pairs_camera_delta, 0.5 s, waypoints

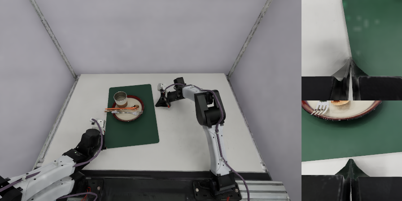R 40 28 969, -92 25 29, -1 -77 64, 0. L -258 210 833, 4 -25 97, 100 5 -3, 0. Camera 796, -2 -62 -78

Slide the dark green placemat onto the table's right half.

R: position x=+5 y=-11 z=+13 rotation rx=+0.5 ry=+3.2 rz=-0.7 | L: position x=+33 y=+3 z=-5 rotation rx=-0.3 ry=+0.2 rz=+0.1 grip=+1
